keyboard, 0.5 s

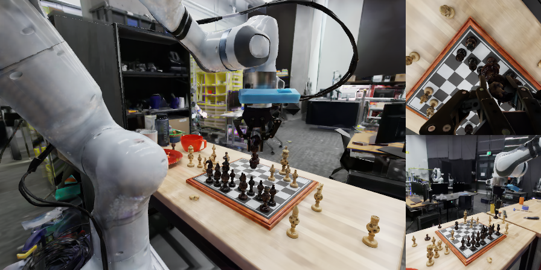R 154 180 559, 1 100 0, -99 1 10, 28. Camera 387, 0 24 97, 100 0 0

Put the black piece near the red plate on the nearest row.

> d1 f41 q1 x27
